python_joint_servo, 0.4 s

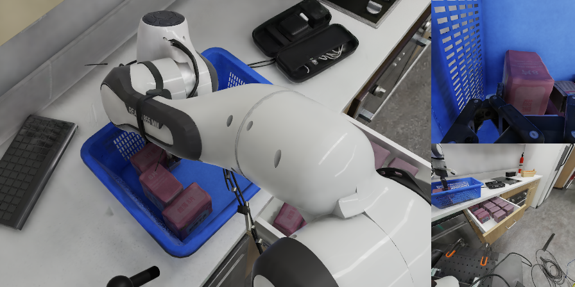R joints 13 36 20 -87 3 116 -110, 566 375 66, -21 15 -97, -65 -76 2, 63. Camera 146 204 851, 49 5 -87, 3 -100 -4
arm.servo_j([0.226, 0.629, 0.357, -1.510, 0.047, 2.018, -1.922])
arm.gripper.move(0.063)

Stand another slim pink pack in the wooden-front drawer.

arm.servo_j([0.225, 0.607, 0.356, -1.510, 0.062, 2.033, -1.868])
arm.gripper.move(0.014)
